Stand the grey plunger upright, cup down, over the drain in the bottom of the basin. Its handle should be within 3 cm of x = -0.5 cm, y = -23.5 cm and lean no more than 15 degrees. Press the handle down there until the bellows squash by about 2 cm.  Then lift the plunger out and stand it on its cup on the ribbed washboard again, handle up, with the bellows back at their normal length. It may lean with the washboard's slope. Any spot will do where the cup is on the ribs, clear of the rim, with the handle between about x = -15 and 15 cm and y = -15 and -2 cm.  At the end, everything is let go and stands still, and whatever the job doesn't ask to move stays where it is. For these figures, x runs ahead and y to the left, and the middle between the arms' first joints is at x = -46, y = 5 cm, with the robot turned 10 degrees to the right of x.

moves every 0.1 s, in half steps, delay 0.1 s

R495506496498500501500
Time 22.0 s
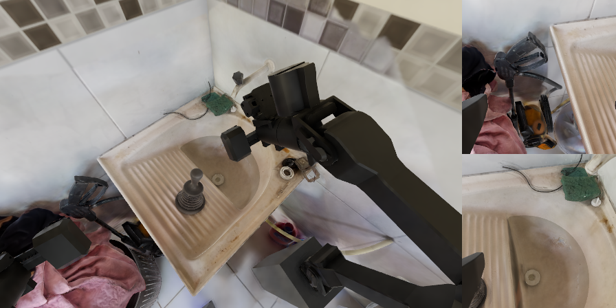C558 R512587326457563564583500556087 L417586264459564565584500554086

R489514490494498501500
R473530479486496504500
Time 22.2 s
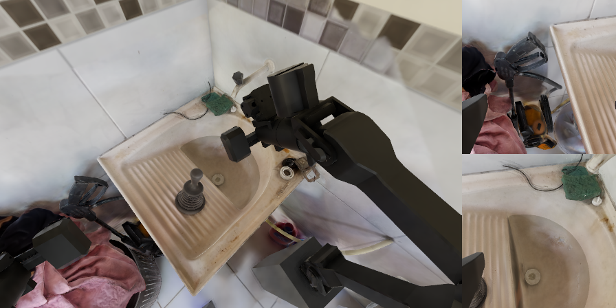C558 R511587326457564564583501556087 L417586264459564565584500554086

R464542470481494507500
R448564459473492509500
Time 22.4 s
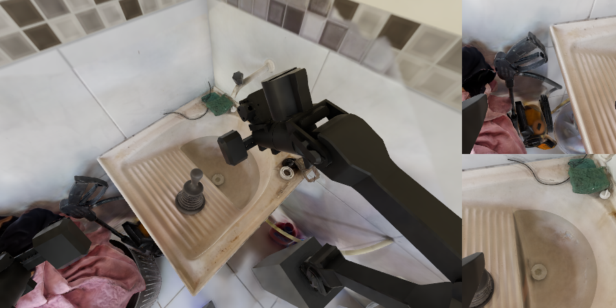C558 R509591323455566560582505557087 L417586264459564565584500554086

R438576451468492509500
R432582452467492510500
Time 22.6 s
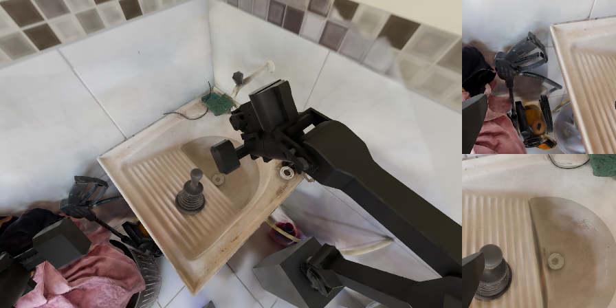C558 R503597319452570552581513558087 L417586264459564565584500554086

R431582455467490510500
R440572470470492508500
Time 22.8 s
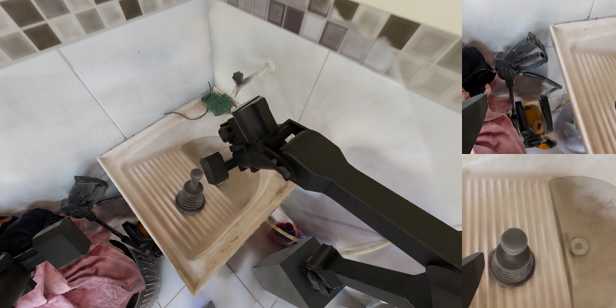C558 R496606314448574542578522558087 L417586264459564565584500554086

R449560481476494507500
R466538494485496506500
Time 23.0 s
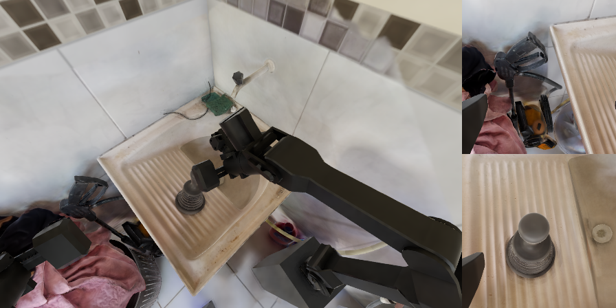C558 R491612311445576533576530557087 L417586264459564565584500554086

R479526501490496503500
R491510501
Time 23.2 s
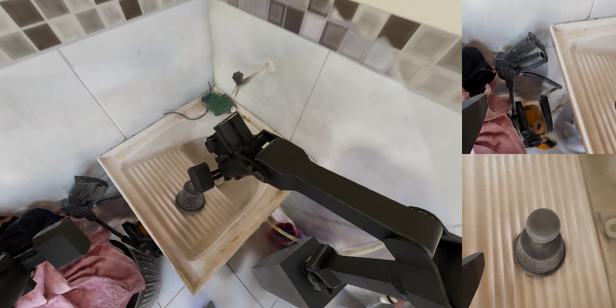C558 R488616311443577529575534556087 L417586264459564565584500554086

R497502502
hold
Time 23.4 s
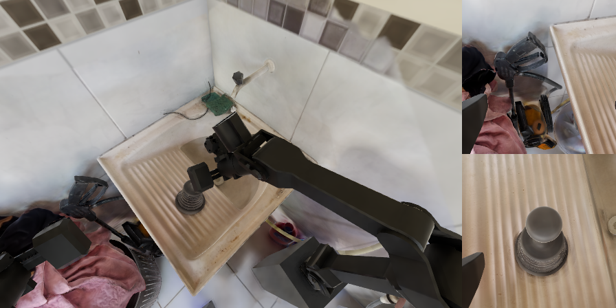C558 R487617311443577528575535556087 L417586264459564565584500554086

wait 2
R492504502
R489510504497498499500
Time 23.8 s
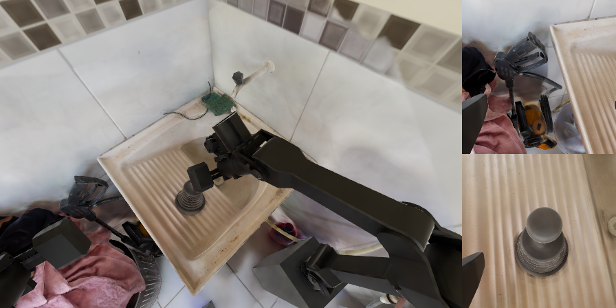C558 R487617311443577528575535556087 L417586264459564565584500554086

R476528510492498495495
R465538516491496493495
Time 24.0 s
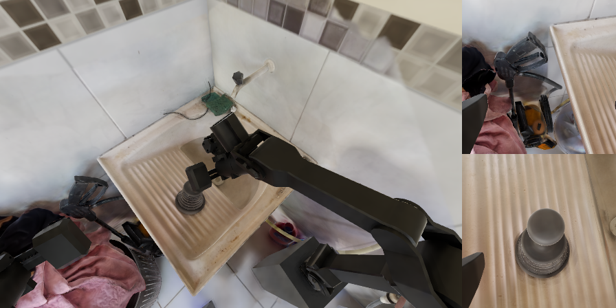C558 R486619312443578526575535556085 L417586264459564565584500554086

R457552518488494491500
R453558519485494490500
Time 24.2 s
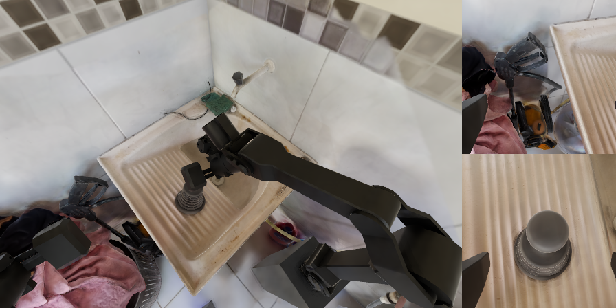C558 R482623313445580522575535556081 L417586264459564565584500554086

R459554513488494491495
R467546508490494492495
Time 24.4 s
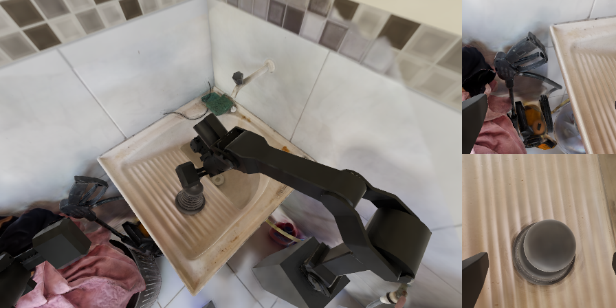C558 R478629315447583517575536556080 L417586264459564565584500554086

R480532505492496495500
R486522504
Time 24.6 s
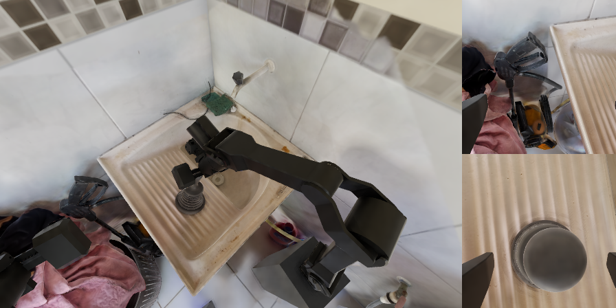C558 R475634316449585514575536556075 L417586264459564565584500554086

R494510501
R498502501
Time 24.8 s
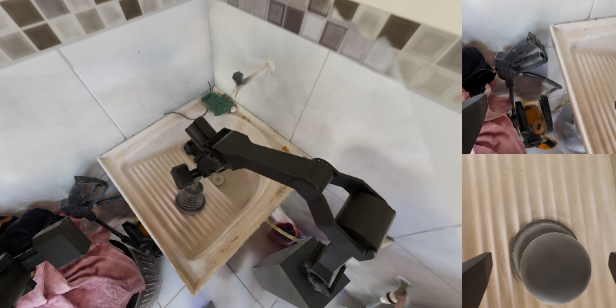C558 R474636316450585512575536556077 L417586264459564565584500554086

hold
hold
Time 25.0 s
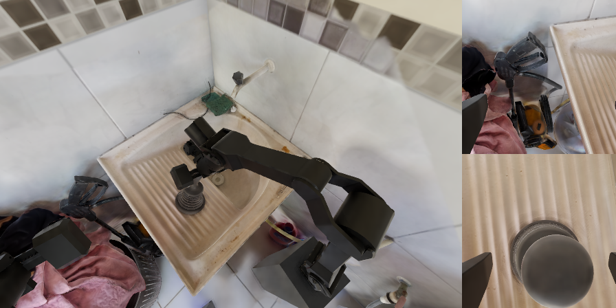C558 R473636316449585512575536556077 L417586264459564565584500554086

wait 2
R501500502500500500460
R501502502499500498460
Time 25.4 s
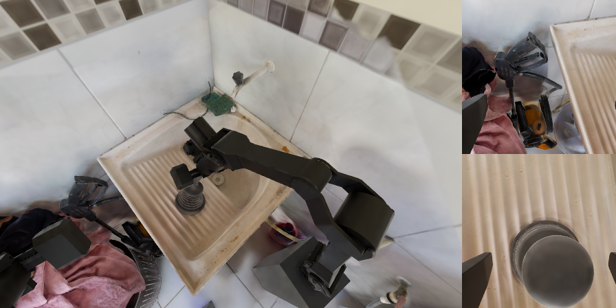C558 R473635316449585512575536556069 L417586264459564565584500554086

R500500500500500500460
R499498498500500500461
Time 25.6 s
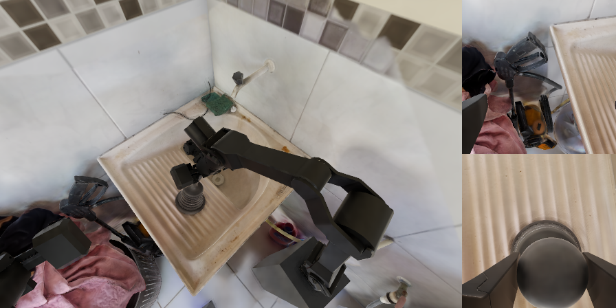C558 R473636316450586512575536556038 L417586264459564565584500554086

R502502499500500500465
R500500500500500500465
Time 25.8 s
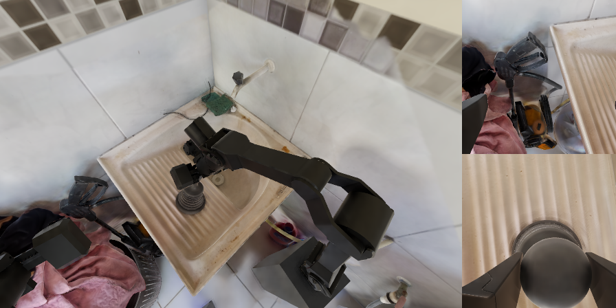C558 R473636316450586512575536556036 L417586264459564565584500554086

R500500500500500500465
R502490503
R506482506
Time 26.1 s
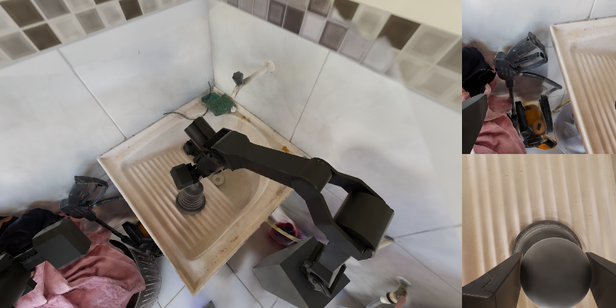C558 R474635316450586512575536556036 L417586264459564565584500554086

R515468521
R522458533502500499490
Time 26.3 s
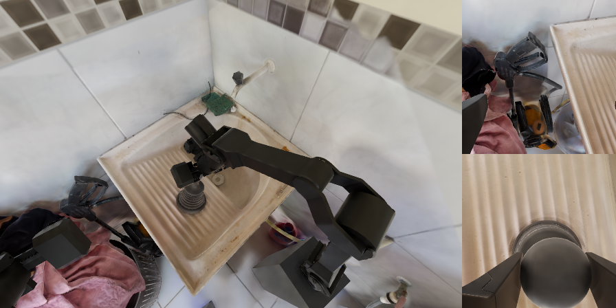C558 R474634317450586512575536556036 L417586264459564565584500554086

R527470554508500493490
R527488565510500489490
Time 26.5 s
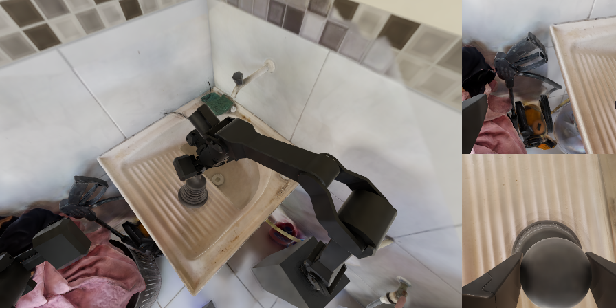C558 R477629321450586513575535556036 L417586264459564565584500554086

R528502579514500485490
R527500584518500480490
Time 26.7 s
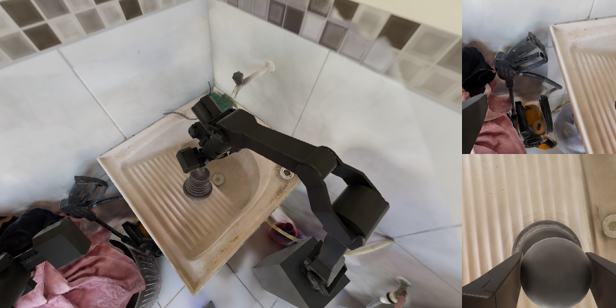C558 R479629328454587516576530557036 L417586264459564565584500554086

R526510582520500479490
R523518577520500479490
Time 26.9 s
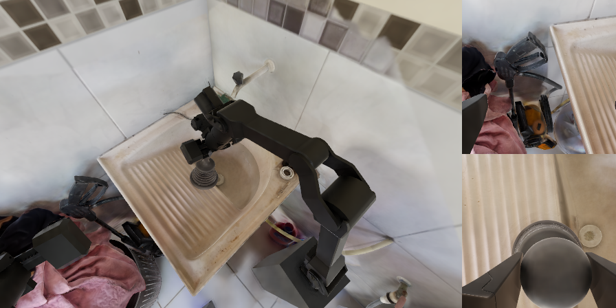C558 R482629337460589522578520559036 L417586264459564565584500554086

R520542565517500481490
R518556557516500484490
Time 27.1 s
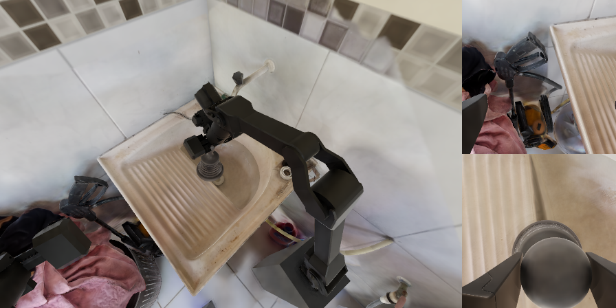C558 R484632344467590527579511561036 L417586264459564565584500554086

R513576541510500489490
R511592531506500494490
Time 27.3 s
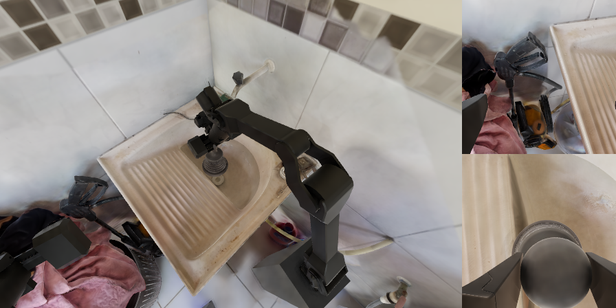C558 R486639349471590531579504561036 L417586264459564565584500554086

R506606518
R504614507
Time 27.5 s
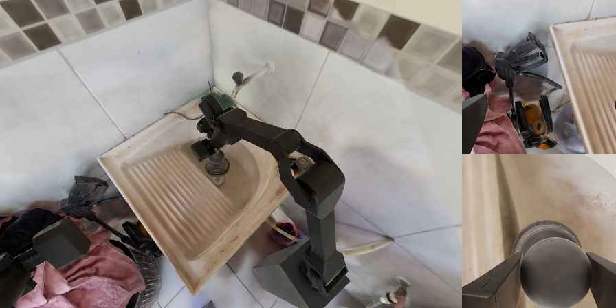C558 R487648351472590533579502561036 L417586264459564565584500554086

R501598502
R500584500
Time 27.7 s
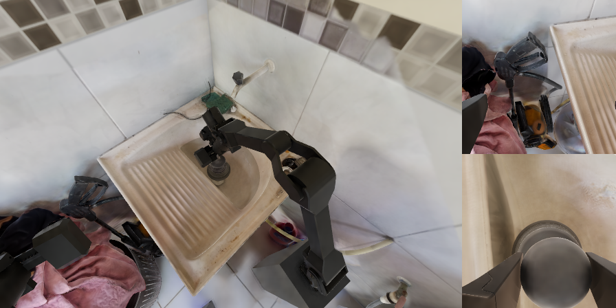C558 R488660351473590533579502561036 L417586264459564565584500554086

R498554501
R500534500
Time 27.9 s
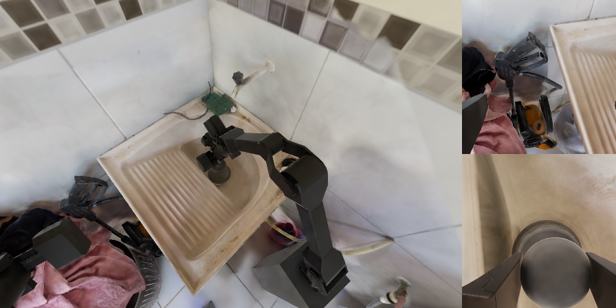C558 R488667351473590533579502561036 L417586264459564565584500554086

R501512502
R500504500
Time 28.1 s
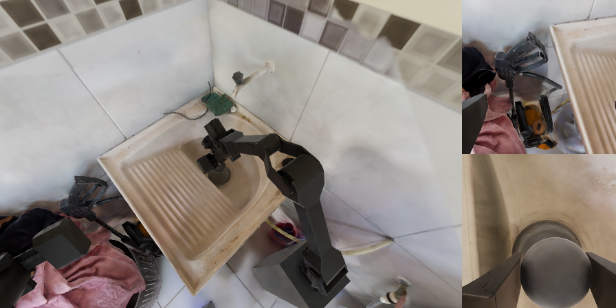C558 R488670351473590533579502561036 L417586264459564565584500554086

hold
hold
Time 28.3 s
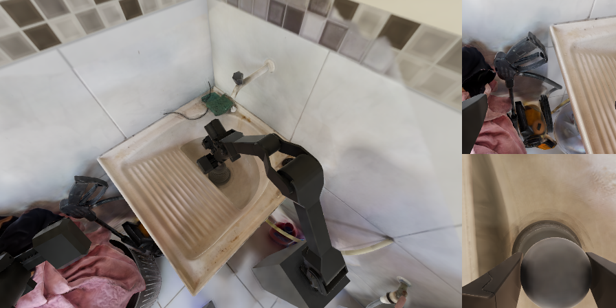C558 R488670351473590533579502561036 L417586264459564565584500554086

hold
R500506500
R500512500
R499524498
